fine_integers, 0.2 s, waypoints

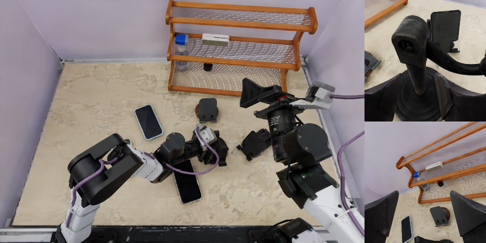R 349 -210 337, 99 2 15, 10 -85 -52, 92. L 314 -126 51, 40 -90 -16, -91 -40 1, 58. Camera -2 -17 802, 48 2 -88, 0 -100 -2
34947,-21038,33666,-17436,4742,-20215,9155,31372,-12561,5113,16532,-10665,13961,5779

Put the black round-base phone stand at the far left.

34946,-21038,33677,-17431,4741,-20218,9155,31361,-12566,5111,16545,-10628,13937,5676
